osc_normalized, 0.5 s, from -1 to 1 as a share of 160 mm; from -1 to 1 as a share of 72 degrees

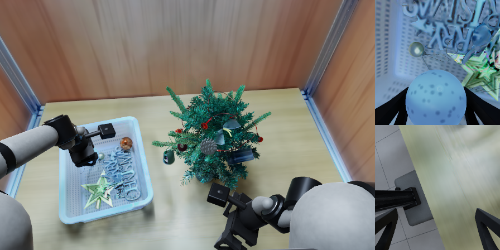R 221 -116 186, 1 52 -85, 91 -35 -21, 89. L 491 279 105, 17 -6 -98, -89 -44 -13, 58. Camera -17 -12 882, 63 -3 -78, -3 -100 1

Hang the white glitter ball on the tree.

[0.095, 0.663, -0.022, 0.341, 0.073, -0.291, -0.80, -0.529, -0.371, 0.310, -0.157, -0.181, -0.370, -0.04]
